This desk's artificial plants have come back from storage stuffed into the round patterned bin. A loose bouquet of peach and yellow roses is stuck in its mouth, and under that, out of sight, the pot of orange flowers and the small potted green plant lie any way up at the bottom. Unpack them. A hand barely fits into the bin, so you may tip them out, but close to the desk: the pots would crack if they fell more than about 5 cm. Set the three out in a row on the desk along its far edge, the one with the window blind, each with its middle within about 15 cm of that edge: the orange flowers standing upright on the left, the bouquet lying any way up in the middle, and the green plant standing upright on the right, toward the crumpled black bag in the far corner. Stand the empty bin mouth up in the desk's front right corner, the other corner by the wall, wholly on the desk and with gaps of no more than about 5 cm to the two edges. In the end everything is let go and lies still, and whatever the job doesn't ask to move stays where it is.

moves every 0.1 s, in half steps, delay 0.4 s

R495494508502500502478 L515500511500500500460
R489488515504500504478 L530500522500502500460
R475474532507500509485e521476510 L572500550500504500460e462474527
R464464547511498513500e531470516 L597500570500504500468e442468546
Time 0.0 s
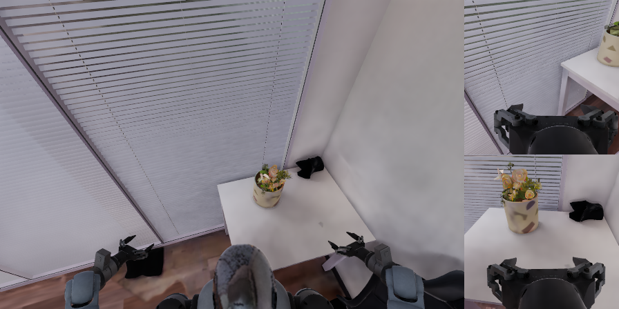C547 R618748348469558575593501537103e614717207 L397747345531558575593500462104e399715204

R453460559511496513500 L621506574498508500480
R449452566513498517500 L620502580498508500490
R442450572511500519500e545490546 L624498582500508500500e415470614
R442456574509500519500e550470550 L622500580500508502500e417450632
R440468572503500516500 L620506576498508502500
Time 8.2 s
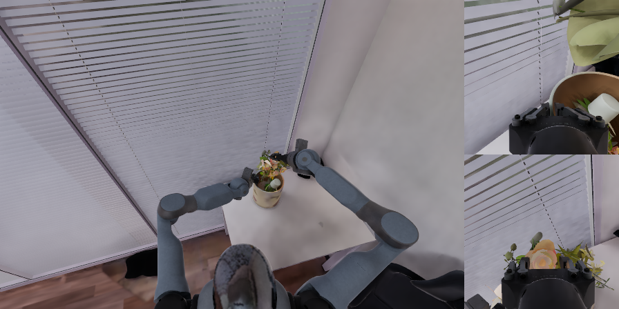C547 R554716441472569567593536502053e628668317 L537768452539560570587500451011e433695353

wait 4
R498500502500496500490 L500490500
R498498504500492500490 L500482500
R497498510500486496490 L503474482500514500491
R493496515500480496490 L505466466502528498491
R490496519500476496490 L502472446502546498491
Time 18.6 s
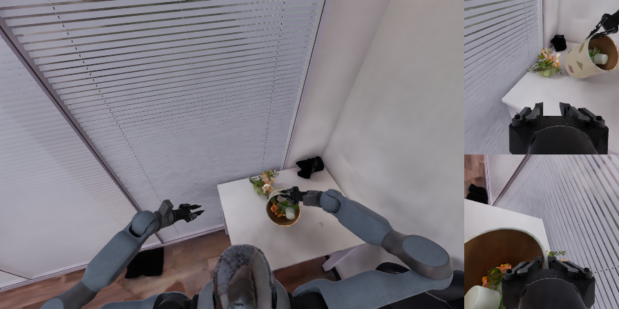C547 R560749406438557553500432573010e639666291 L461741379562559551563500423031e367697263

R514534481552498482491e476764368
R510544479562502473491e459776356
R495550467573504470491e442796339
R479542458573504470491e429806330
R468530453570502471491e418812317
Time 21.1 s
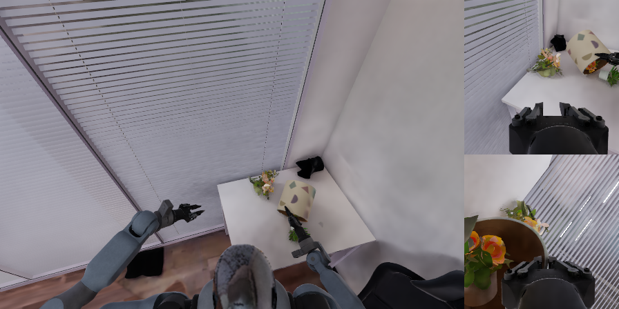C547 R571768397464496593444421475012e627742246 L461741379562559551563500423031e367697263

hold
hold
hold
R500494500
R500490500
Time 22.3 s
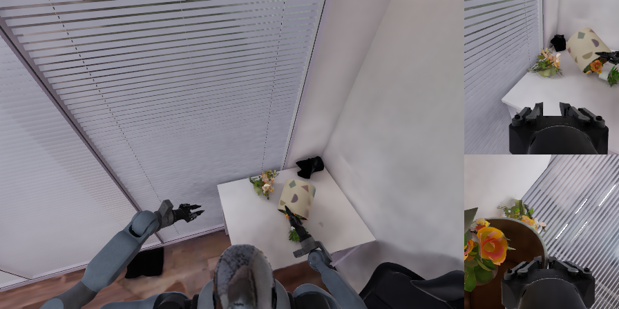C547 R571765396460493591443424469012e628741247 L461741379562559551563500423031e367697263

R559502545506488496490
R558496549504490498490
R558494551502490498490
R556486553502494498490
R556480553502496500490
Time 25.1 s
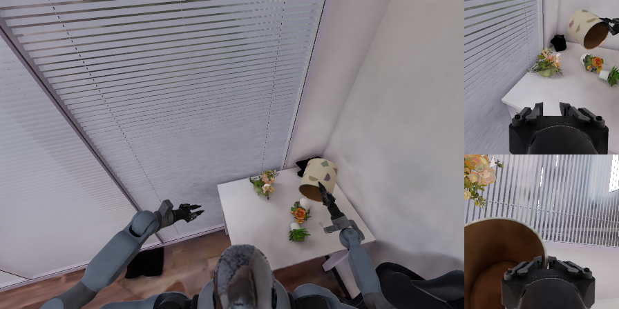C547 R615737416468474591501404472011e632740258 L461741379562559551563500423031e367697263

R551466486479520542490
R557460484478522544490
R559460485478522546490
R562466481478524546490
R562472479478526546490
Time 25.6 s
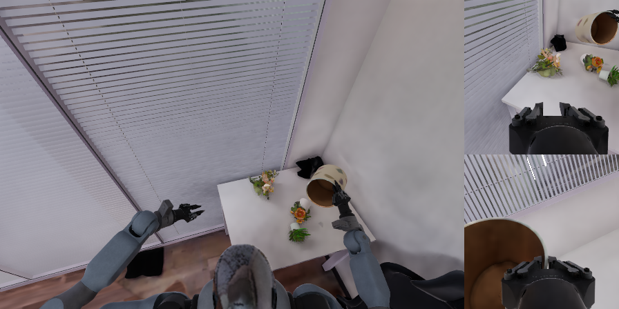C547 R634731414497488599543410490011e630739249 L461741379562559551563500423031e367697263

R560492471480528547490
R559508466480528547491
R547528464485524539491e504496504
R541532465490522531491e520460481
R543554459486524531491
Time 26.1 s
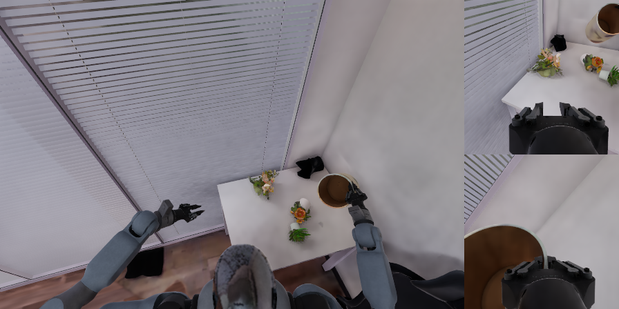C547 R652727409522515597577437493009e630739248 L461741379562559551563500423031e367697263

R548562456486526531491
R558576446481530537491
R563586439478532544491e530404480
R565578441481532541491
R563576445483532537491
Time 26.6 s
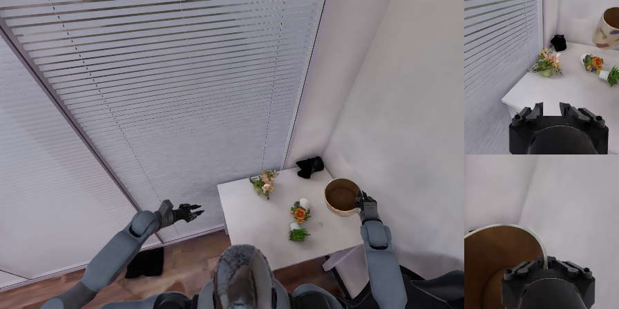C547 R664737399533537587592467479009e634731247 L461741379562559551563500423031e367697263

R545550463488522525491
R530526478493512513491e510460503
R513510493498504506491e506474500
R506502498
hold
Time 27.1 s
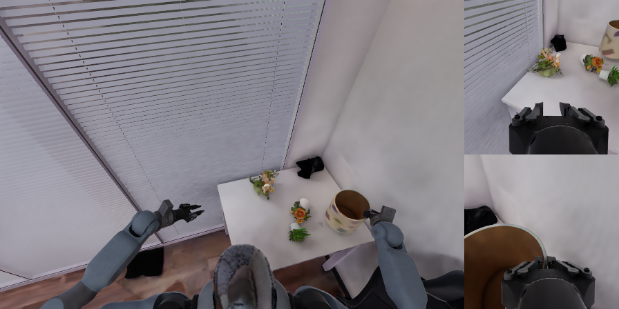C547 R678757384536564568590497456009e639714243 L461741379562559551563500423031e367697263

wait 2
R508502501
R514508497
R529522492
R539534487e506462498
R535536487e506456500
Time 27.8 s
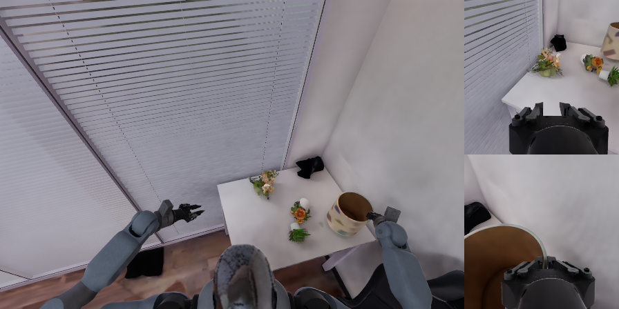C547 R680760383535567566588500453009e640709244 L461741379562559551563500423031e367697263

R521532490
R506522496
R502514498
R502506500e504482504
Re504482504
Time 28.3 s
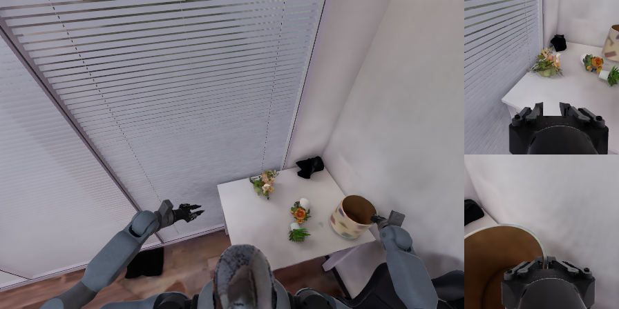C547 R687765381535566566588500453009e641704244 L461741379562559551563500423031e367697263

hold
hold
hold
hold
hold
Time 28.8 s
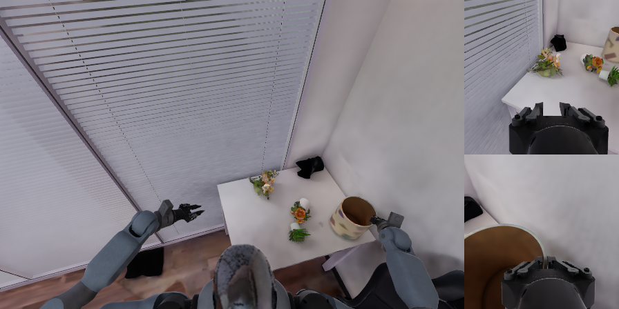C547 R687768380535567566588499453009e642701244 L461741379562559551563500423031e367697263

R500498500500500500522
R500494502502500500522
R496484496500500500517
R493476489500500500505
R485448485500498498500e492482475
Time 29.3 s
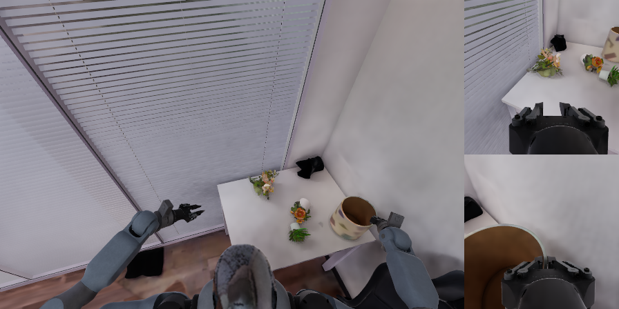C547 R688768381535566566588500453011e642701244 L461741379562559551563500423031e367697263

R478428476498496496500e491476467
R442436491502480480500
R409458507507464466500
R380482517505454460500
R378490521505450456500e488460473
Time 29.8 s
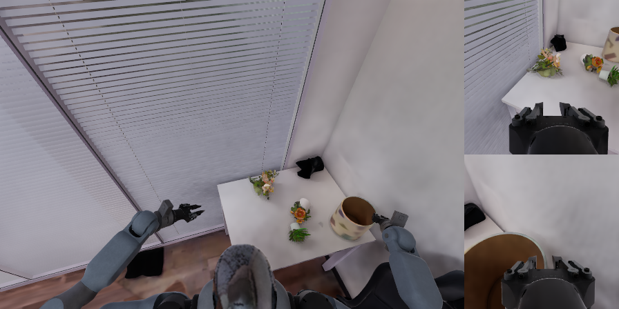C547 R686758379536565567588500453029e640700240 L461741379562559551563500423031e367697263

R378504523503448456500e493456485
R388512517501446456500
R398518518499446458540
R412524519499448460540
R418528522497446460540
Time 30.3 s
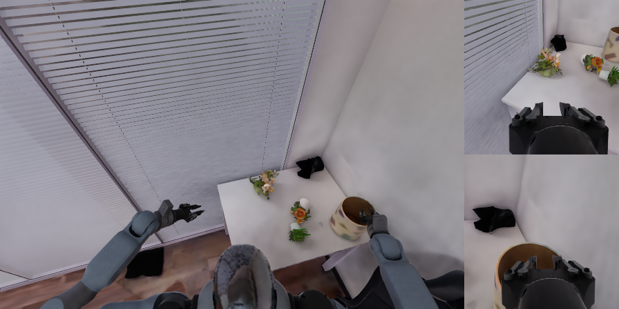C547 R663747383529548583594469485029e637695232 L461741379562559551563500423031e367697263

R428532520493448457538e512510527
R442532524493450457527e515518533
R444528530493448459514
R454534528489450457500
R461536531489450457500
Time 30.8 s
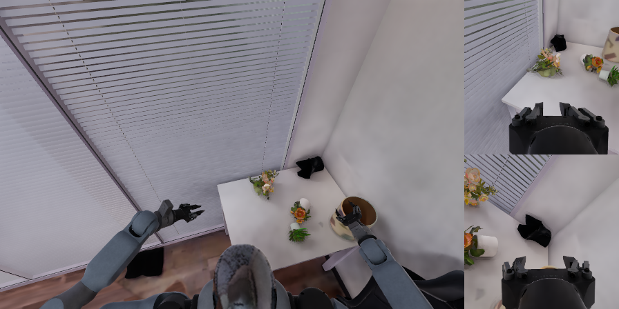C547 R638751389501541591570434529077e639689236 L461741379562559551563500423031e367697263

R465540531487452457500
R471544532486454453500e516514573
R473546532486454453500e514514581
R475546536486456453500
R479554534484458451500
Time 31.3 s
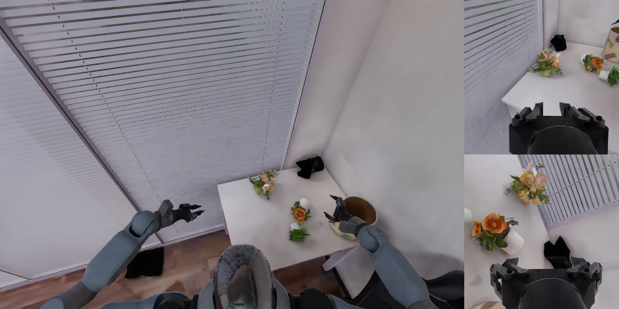C547 R623759397476553581517420558097e643691249 L461741379562559551563500423031e367697263

R479556536482458450500
R481558535482460452500
R483554535484462453500
R490542525489474467500
R493528515494484479500
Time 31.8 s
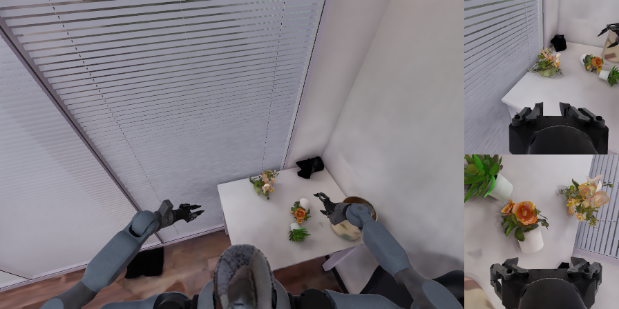C547 R615773404475576560456436563097e646693272 L461741379562559551563500423031e367697263

R506516504497494490500
R500508500
R504504498
R502504498
R500504498
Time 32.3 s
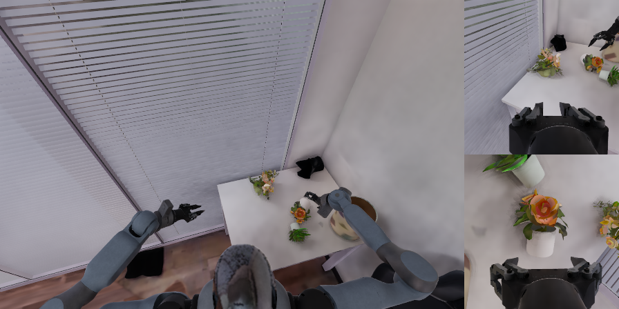C547 R611783411487588546425461553097e644694291 L461741379562559551563500423031e367697263

hold
hold
hold
R496508502500504500500
R492516501
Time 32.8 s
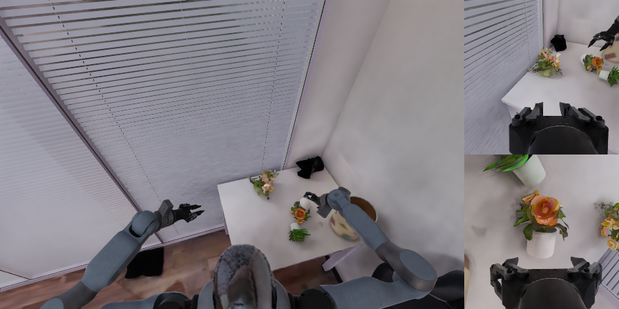C547 R611783411487588546424462553097e643694292 L461741379562559551563500423031e367697263

R480540500498508500500
R474560502498516500500
R472564502498510500500
R478558504498504500500
R489546509e487496535
R493538511e487492533
R499522512
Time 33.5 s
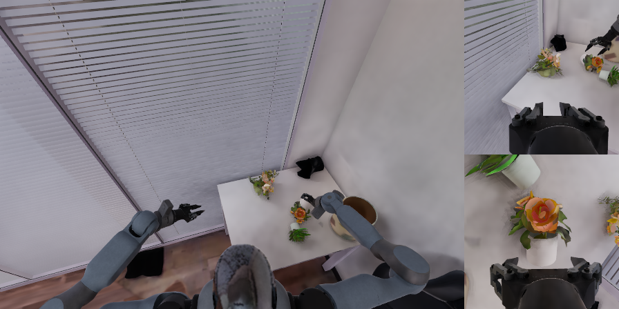C547 R608792412491588547430461560097e642695296 L461741379562559551563500423031e367697263

R497512508
R500508502500502500460
R500504500500502500460
R500502500500500500460
R500500500500500500460
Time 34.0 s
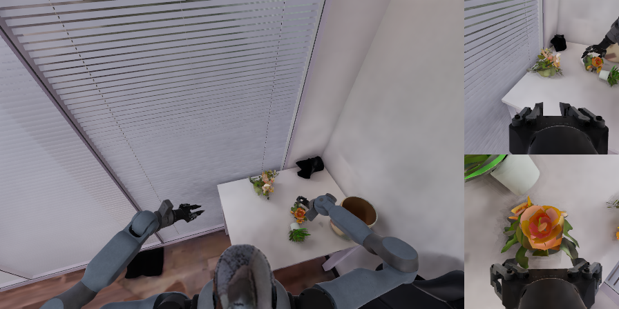C547 R605801414492588546430462561097e640695303 L461741379562559551563500423031e367697263

R500500500500500500460
R500500500500500500460
hold
hold
hold
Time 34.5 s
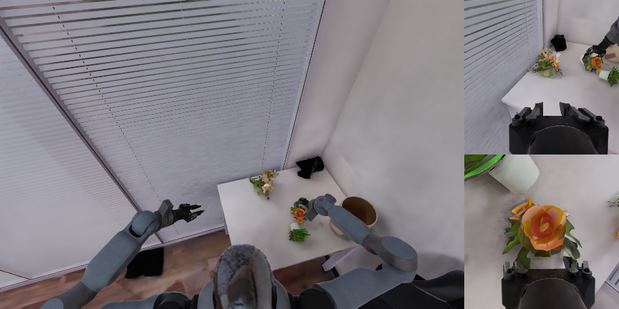C547 R605802415492588547431462561069e640695303 L461741379562559551563500423031e367697263

hold
R500486500494500506490
R500470500489500509490
R498438502482502519490
R490412499476504528490
R473402484487518533490
R451408460495530536490
R425422432497534540490
R409420433503536540490
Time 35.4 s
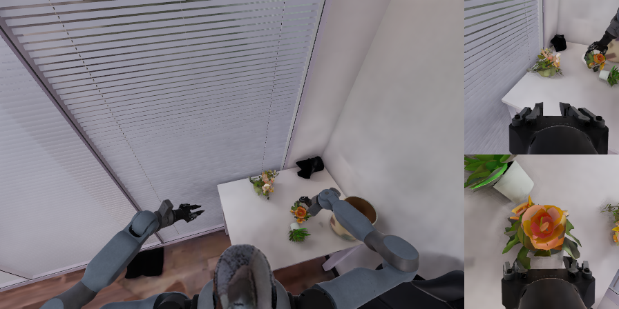C547 R603795411482592534436463567069e640694302 L461741379562559551563500423031e367697263

R397432436503538542490
R386442441502540546490
R377460460500542548490
R373474476500544548490
R369492502500542546490
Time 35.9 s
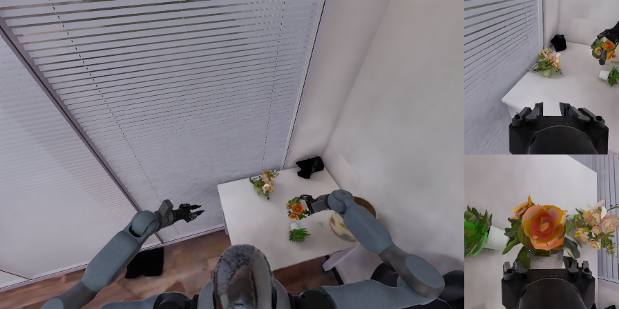C547 R589774399462583540476449583069e644692286 L461741379562559551563500423031e367697263

R368504520499542544490
R370516540499536540490
R378522551499532536490
R391530566499530534490
R396530576499530532490e439524644
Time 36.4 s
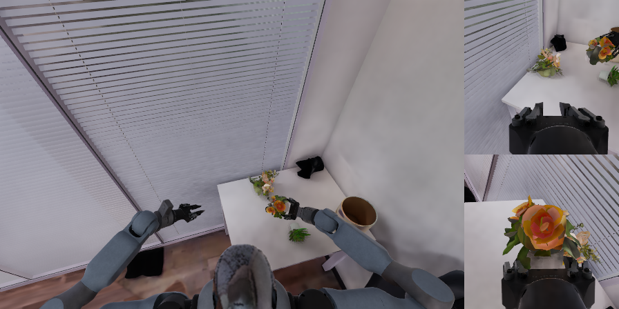C547 R559766397451562561537451579069e645694281 L461741379562559551563500423031e367697263

R405534585500530530490e423524642
R407538587502526526490
R415546590502526526490
R417552590500526526490
R420552594500526524490e382544593
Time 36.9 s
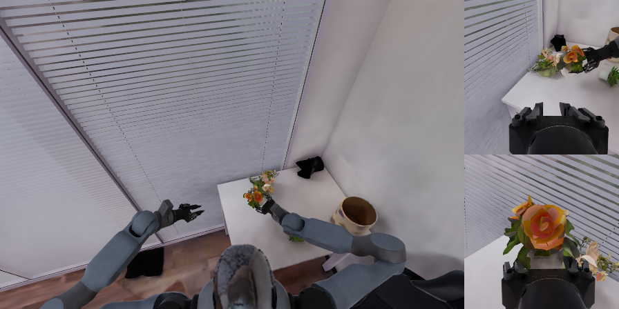C547 R529772414455547576573471562069e634700313 L461741379562559551563500423031e367697263

R422550598500526524490e373536584
R437550589503522518490
R452554576503520516490
R480558545501512508490e430526525
R498550520e454500519
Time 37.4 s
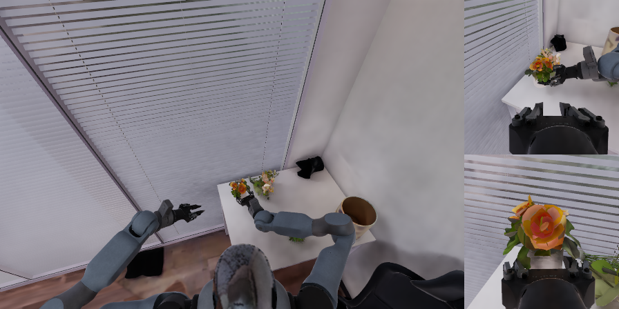C547 R506785436464537585590492542069e608714339 L461741379562559551563500423031e367697263

R509528511
R504510506
R496500504e487484509
R498498502e489482509
R498496502
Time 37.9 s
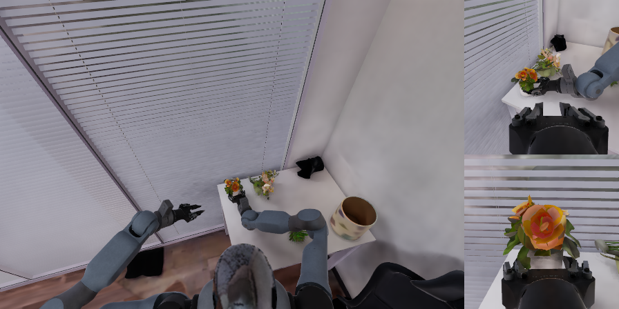C547 R497799447470534589595500532069e588722348 L461741379562559551563500423031e367697263

hold
hold
R498498500500500500530
R498498500500500500530
R498498500500500500526
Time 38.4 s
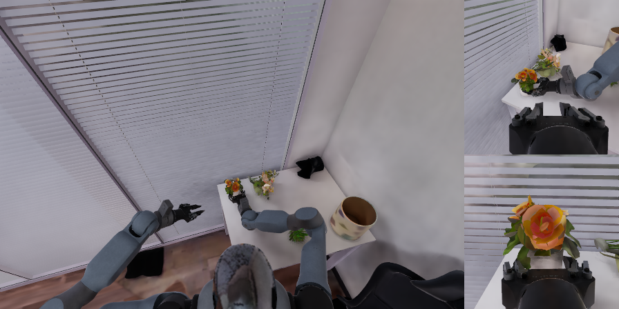C547 R497800448470533589595499532069e586720349 L461741379562559551563500423031e367697263

R500500500500500500509
hold
hold
hold
hold
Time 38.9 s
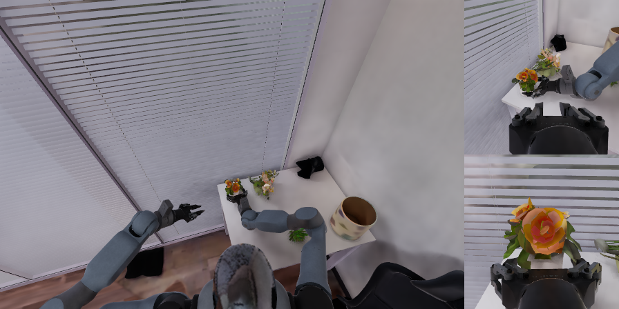C547 R497799448470533589595499532097e586720349 L461741379562559551563500423031e367697263

R503492486
R508484475
R518468449e526446506
R526456428500498500500e536428505
R537448409501480488482
R552448400502466478482
R572450399502460470487
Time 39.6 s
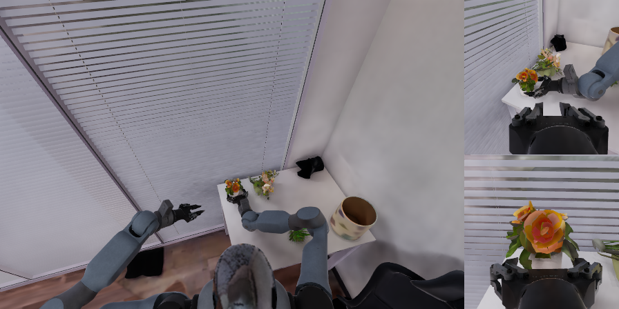C547 R499797444471533590595499531098e590717348 L461741379562559551563500423031e367697263

R570448395503454466500
R576452398503452464500
R578454402505450464500
R584460406505450462500
R587462411505450460500
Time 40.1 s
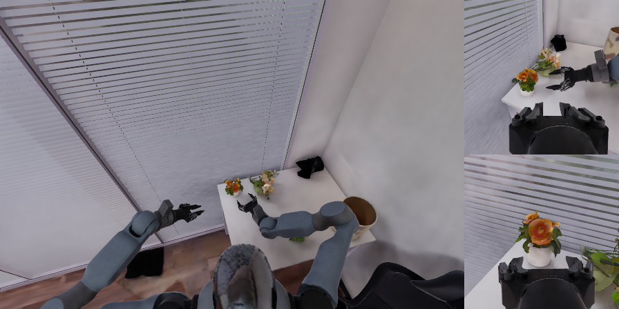C547 R513785421455538581582482554080e609694340 L461741379562559551563500423031e367697263

R586466420505448458500
R588470431507448458500e554474378
R587476445507448458500e540488399
R584482452507448460500
R583484468507446460500
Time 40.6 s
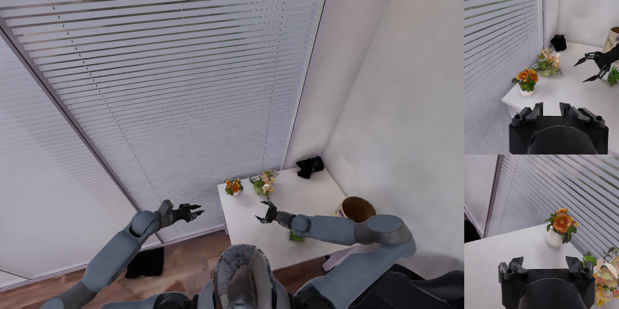C547 R533775395438555555536457583080e631671314 L461741379562559551563500423031e367697263

R582494476507448458500
R579500488509448457500
R575506492507446458500
R574512502505446458500
R571518510505446456500e473480542
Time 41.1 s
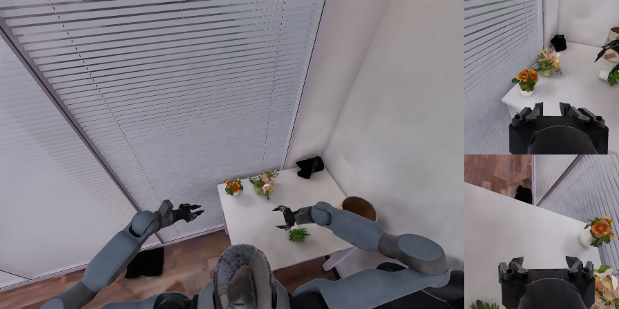C547 R554772379442577526472451583080e637664295 L461741379562559551563500423031e367697263

R567528515505446456500e472490548
R563534519505446460500
R560538523505448460500
R558542527505450460500
R539532519502464472500
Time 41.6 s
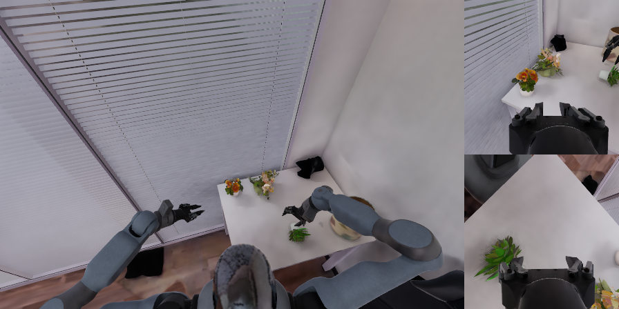C547 R573776377469595507420469551080e630655303 L461741379562559551563500423031e367697263

R523522510501478484500
R511510507501490492500
Re489494507
hold
hold
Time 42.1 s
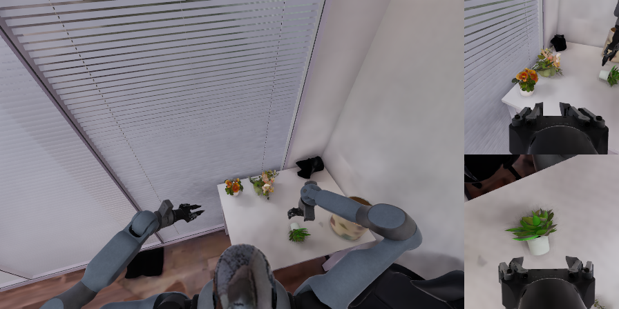C547 R587785382498600504401497512080e622653315 L461741379562559551563500423031e367697263

hold
hold
hold
hold
hold
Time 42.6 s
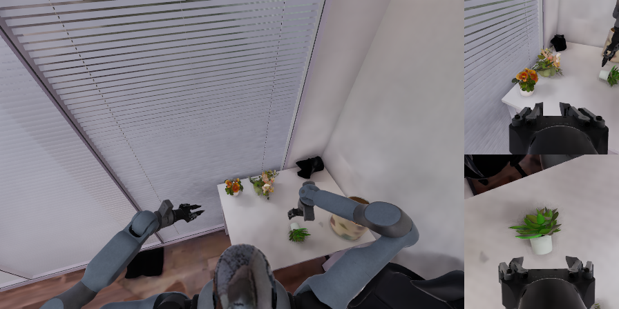C547 R588786383500600504400500509080e621654317 L461741379562559551563500423031e367697263

R500510496500496500500
R501520492500492500500
R501544482500486502500
R498562474502482502500
R496564472500488500500e492514521
R494558475498492500500e480504529
R501546486498494500500
R503542486
R502530494
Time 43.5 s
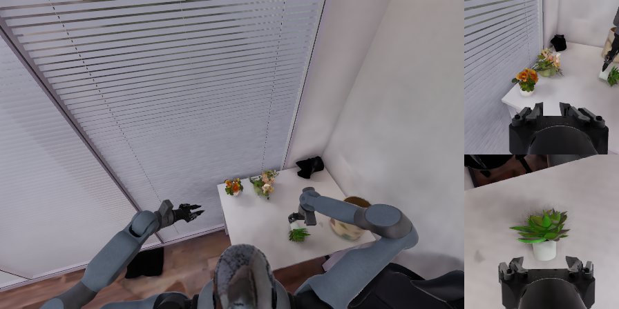C547 R589795380499600506400499500080e623658318 L461741379562559551563500423031e367697263

R500520494e485498517
R498508500500498500460e485492513
R502502500500500498460
R502500500500500498460
R500500498500500500460
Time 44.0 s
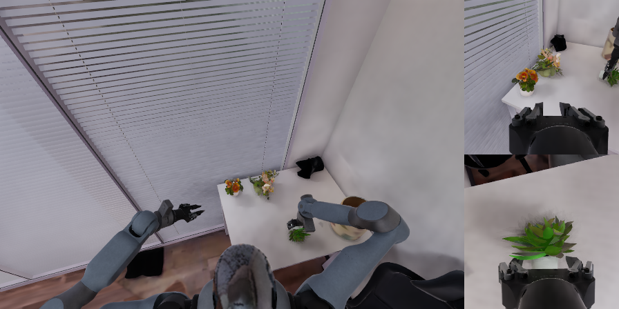C547 R588805377498600505400498497080e620661323 L461741379562559551563500423031e367697263

R500500498500500500460
R500500498500500500460
hold
hold
hold
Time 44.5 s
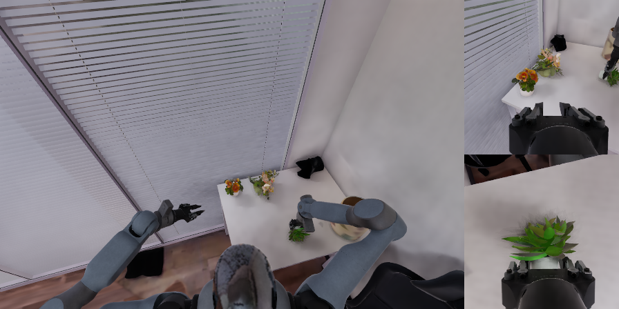C547 R588805378499600505400499497052e619659324 L461741379562559551563500423031e367697263

hold
R500486500492500499490
R502474500486500501490
R503450510484504501490
R505436510480510502490e453456516
R511446517500520506490e479452486
R519460520521532508490
R516476499533540513490
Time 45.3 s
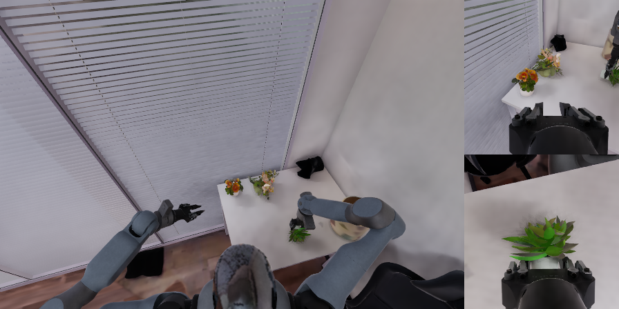C547 R588802376498600497400498497052e618658324 L461741379562559551563500423031e367697263

R508482497539542515490
R505488492541542517490
R504488496545544518490
R504490500542546521490
R500490502540546523490
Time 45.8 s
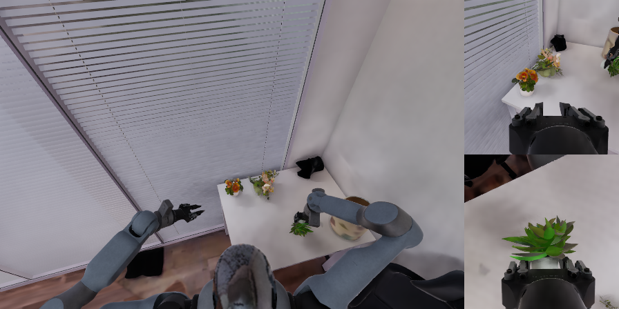C547 R592791380491599513403488522052e621651313 L461741379562559551563500423031e367697263

R503490512538546525490
R503492512536546529490
R509494519534548533490
R508496523529548536490
R509496533529548538490
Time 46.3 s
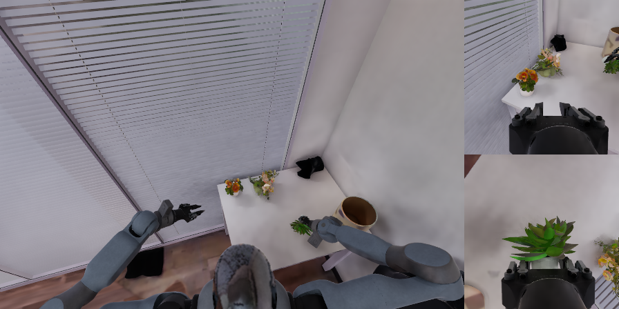C547 R596788383491583555424458550052e639664286 L461741379562559551563500423031e367697263

R509496539529546540490
R512500547525544542490
R514500555525544544490
R513496567524544548490
R512500571522542550490
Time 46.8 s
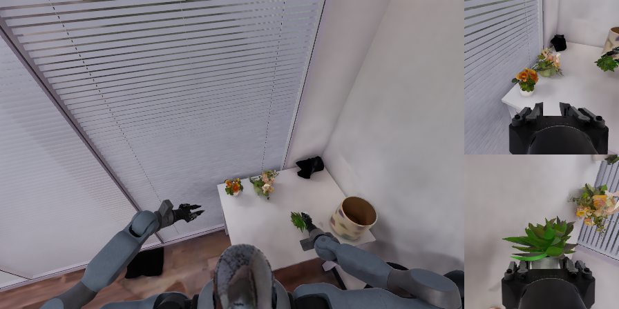C547 R598786390498560580469424557052e645687274 L461741379562559551563500423031e367697263

R513498585522538554490
R511502591520536556490
R512500601518532558490
R508504609515528561490
R511506617511524561490e411604561
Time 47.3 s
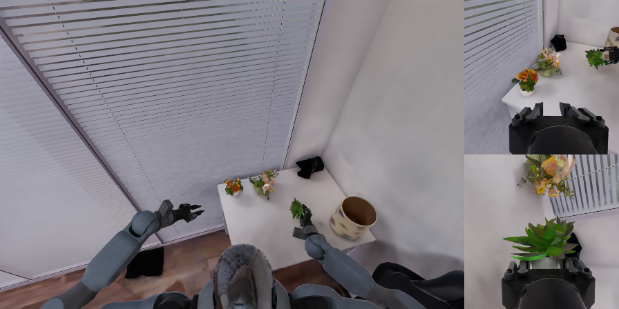C547 R599786405508544589526413541052e640724267 L461741379562559551563500423031e367697263

R509510621509518561490e412584575
R508512625507514561490
R508518625505510559490
R508520629503504558490
R508524631501500558490
